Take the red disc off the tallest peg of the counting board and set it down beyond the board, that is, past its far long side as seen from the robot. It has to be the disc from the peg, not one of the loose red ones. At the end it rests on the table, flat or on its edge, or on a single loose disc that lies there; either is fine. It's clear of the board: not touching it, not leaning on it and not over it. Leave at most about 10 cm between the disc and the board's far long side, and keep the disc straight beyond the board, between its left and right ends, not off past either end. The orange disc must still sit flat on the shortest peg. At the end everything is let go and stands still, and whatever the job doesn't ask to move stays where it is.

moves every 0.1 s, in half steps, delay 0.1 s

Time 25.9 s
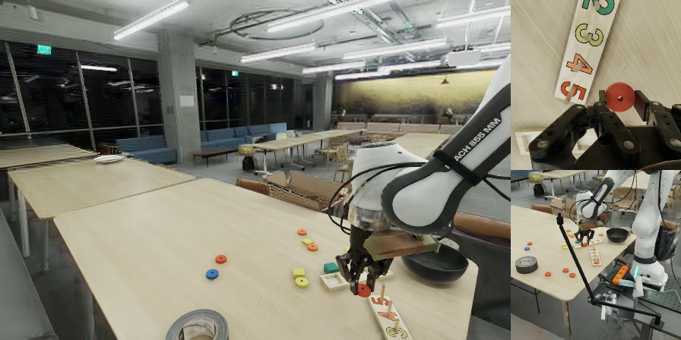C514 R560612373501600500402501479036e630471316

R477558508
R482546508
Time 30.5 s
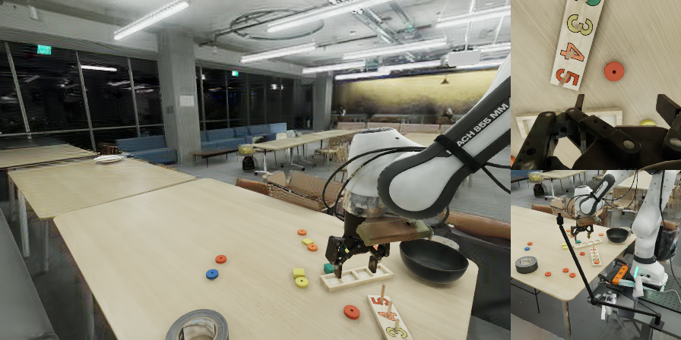C514 R557604376499600503402500480084e634471313

R493506483492498498500
R493506487494498499500
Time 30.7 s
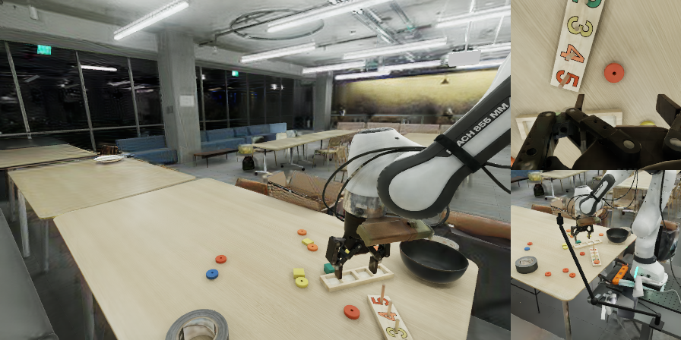C514 R557604375500600502402500480084e634471313

R494504494
R494502499
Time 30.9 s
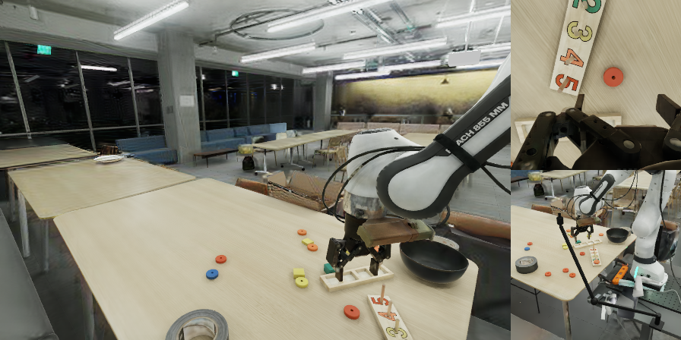C514 R557604374500600500402500480084e634471313

R495500502
R495500504
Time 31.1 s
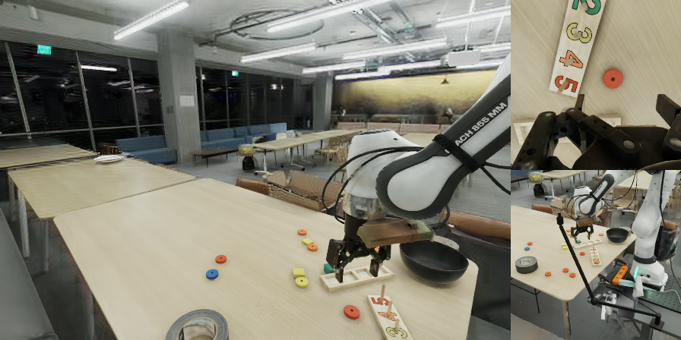C514 R557605374500600500402500479084e633471313

R495498504
hold
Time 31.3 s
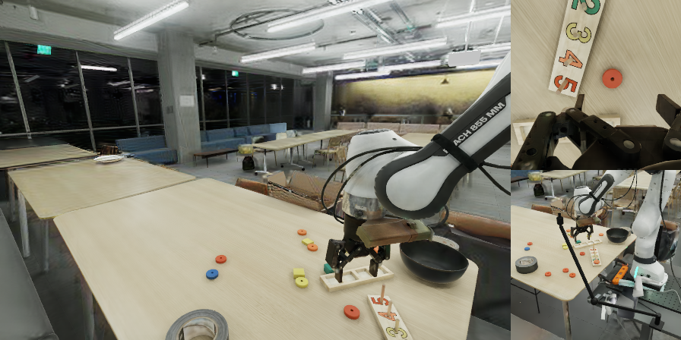C514 R557605374500600500402500479084e633471313

hold
hold
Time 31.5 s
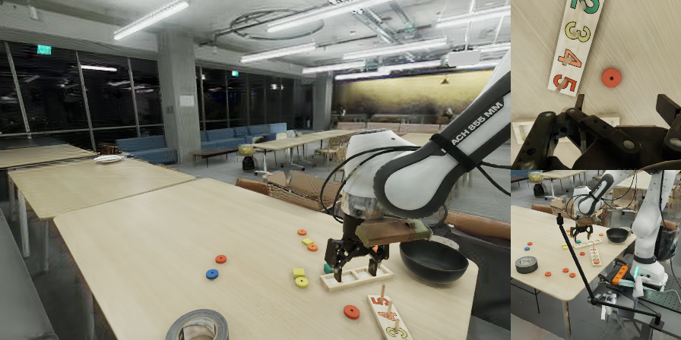C514 R556605374500600500402500479084e633471313

hold
hold
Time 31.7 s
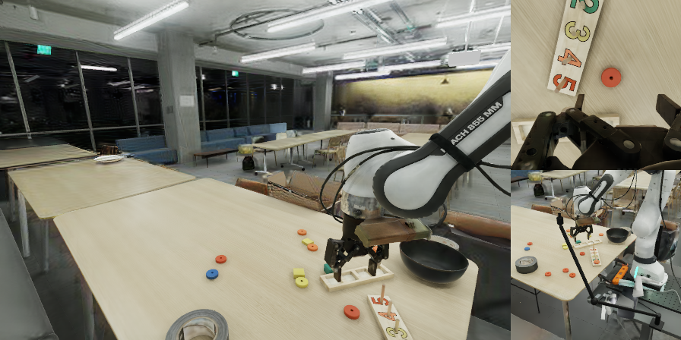C514 R556605374500600500402500479084e633471313

hold
hold
